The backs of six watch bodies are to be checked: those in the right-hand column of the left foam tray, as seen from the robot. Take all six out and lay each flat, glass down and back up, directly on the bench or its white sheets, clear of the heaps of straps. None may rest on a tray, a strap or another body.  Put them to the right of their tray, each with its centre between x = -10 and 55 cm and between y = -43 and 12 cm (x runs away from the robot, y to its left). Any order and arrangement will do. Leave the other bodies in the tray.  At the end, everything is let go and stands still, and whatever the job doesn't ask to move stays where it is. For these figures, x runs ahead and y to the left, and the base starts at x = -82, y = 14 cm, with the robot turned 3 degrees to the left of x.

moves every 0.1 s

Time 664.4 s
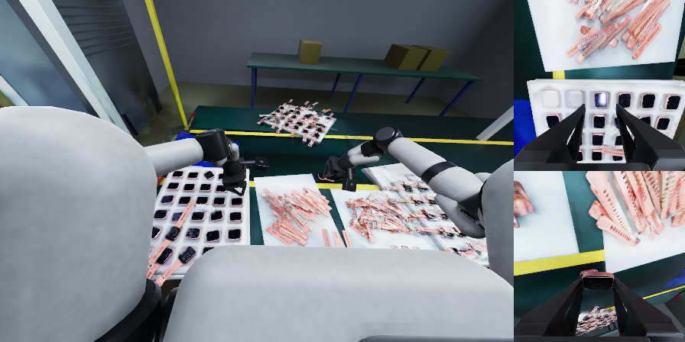C545 R587627368480596520402479503043e610556284 L496613339521598499506498400049e425548283

R510513503500500487490 L490504502501499513500
R510512504500500487490 L491505500500499513500
R507507504500500491490 L494501504501499508500
R505507504501500493490 L496502505501499506500
R505510503501500493490 L494507503501499507500
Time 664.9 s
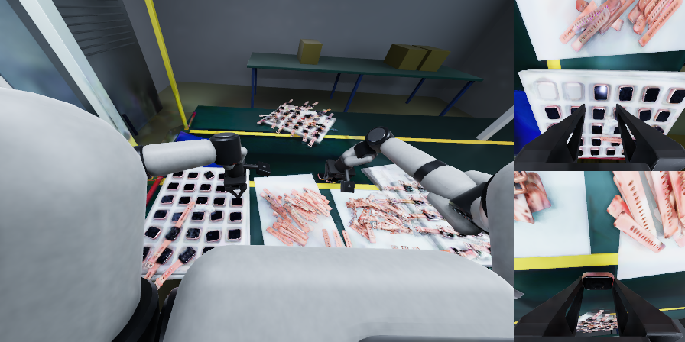C545 R590631369495598520400495503043e608557286 L493615338505600499507499400049e429544288

R504511501500500493490 L494508501500499508500
R501511501500500496490 L497507502500499504500
R502511500 L498506505
R502510500 L498508503
R500510499 L498509503
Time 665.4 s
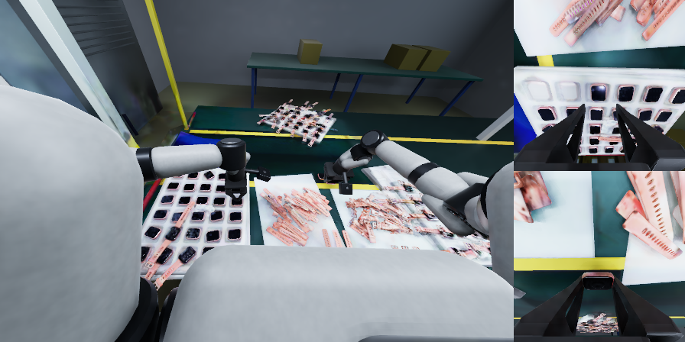C545 R591634370500598521400500502043e607558286 L492618337501600498507498400049e431544289

R499508500 L498508503
R499507500 L498508503
R500507500 L499507503
R500508500 L499507504
R500507500 L499507503
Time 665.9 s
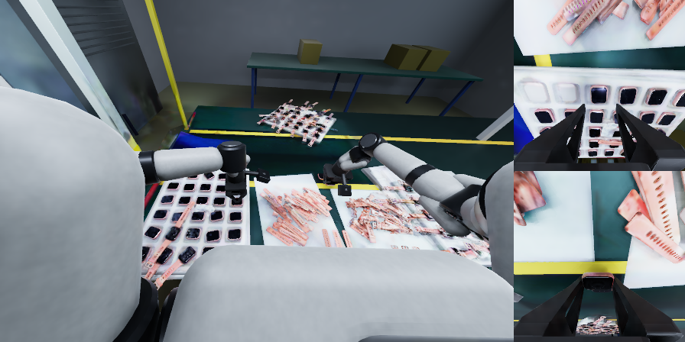C545 R591636370500598521400500503043e606559286 L492621338501600498508498400049e431546289

R499506500 L499508503
R500506500 L499508503e502500502
R500506500 L499508503e502500502
R500506500 L499506502
R500505500 L500504504
